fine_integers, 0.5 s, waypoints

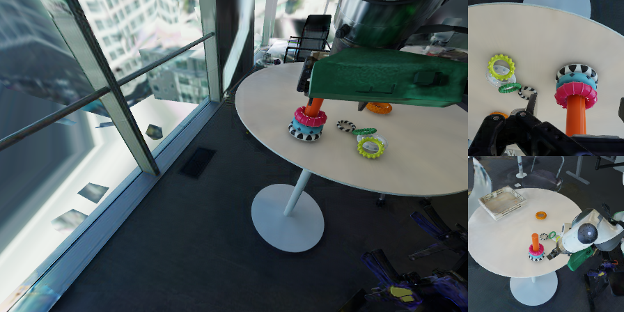R 528 106 188, 21 -41 -89, 79 61 -9, 88. Camera 356 454 378, 59 -37 -72, -52 -85 1
52814,10609,18820,11738,24619,-4047,8756

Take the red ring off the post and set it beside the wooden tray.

58513,8691,13064,13135,23001,-3661,8757
